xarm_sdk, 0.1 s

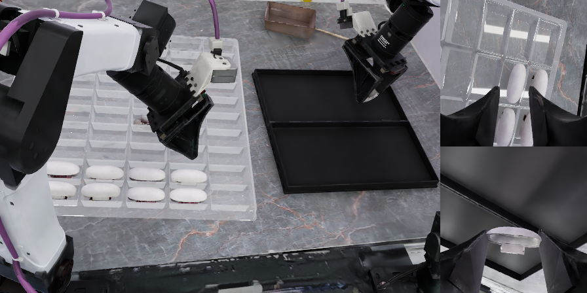R 386 -294 73, 4 24 -97, 50 -84 -19, 58. L 233 81 92, -8 -72 -69, -95 -15 26, 34. Camera -266 190 713, 61 -20 -77, -12 -98 16
right.set_servo_cartesian([386.0, -293.6, 73.2, -168.7, -8.9, 29.0])
right.set_gripper_position(563)
left.set_servo_cartesian([233.0, 81.4, 92.2, 159.3, -42.2, -66.6])
left.set_gripper_position(329)

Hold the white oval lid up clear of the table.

right.set_servo_cartesian([386.1, -245.4, 98.0, -165.2, -23.2, 35.6])
right.set_gripper_position(453)
left.set_servo_cartesian([249.1, 72.0, 114.7, 142.1, -45.9, -45.6])
left.set_gripper_position(395)
